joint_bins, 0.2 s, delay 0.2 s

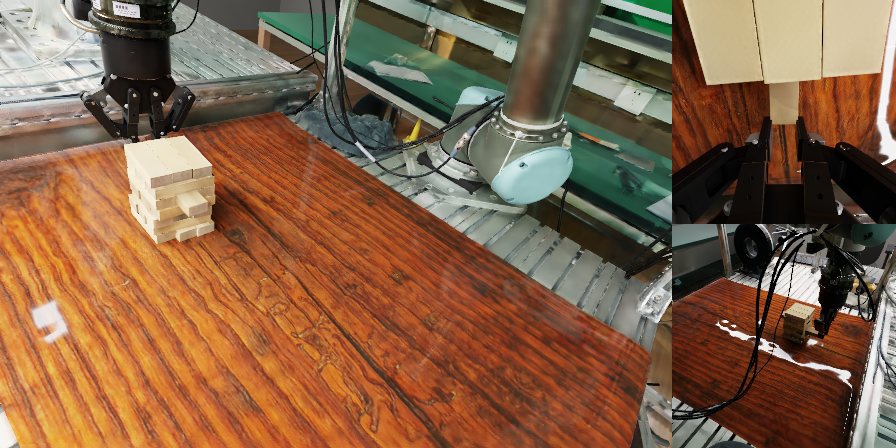R joints -36 -73 92 -108 -90 -117, 541 -248 61, 0 0 -100, 99 -15 0, 24. Camera 757 244 371, -66 -45 -60, -67 71 21

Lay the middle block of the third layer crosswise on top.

126 129 127 128 128 126 69
